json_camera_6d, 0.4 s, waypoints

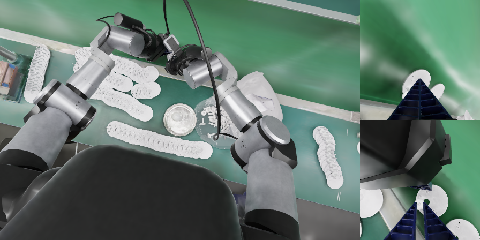R -32 -250 865, -43 -40 81, 77 -64 9, 13. L -42 -287 886, 45 -20 87, 69 -55 -48, 0. Camera 859, 0 -14 -99
{"right": {"position": [-0.032, -0.250, 0.865], "rotation": [-0.477, -0.662, -0.579, 0.767, -0.635, 0.095], "gripper": 0.013}, "left": {"position": [-0.042, -0.287, 0.886], "rotation": [-0.568, -0.815, 0.113, 0.686, -0.545, -0.482], "gripper": 0.000}}

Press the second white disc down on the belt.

{"right": {"position": [-0.001, -0.228, 0.810], "rotation": [-0.474, -0.660, -0.583, 0.765, -0.636, 0.099], "gripper": 0.053}, "left": {"position": [-0.079, -0.274, 0.824], "rotation": [-0.563, -0.820, 0.107, 0.686, -0.535, -0.494], "gripper": 0.050}}
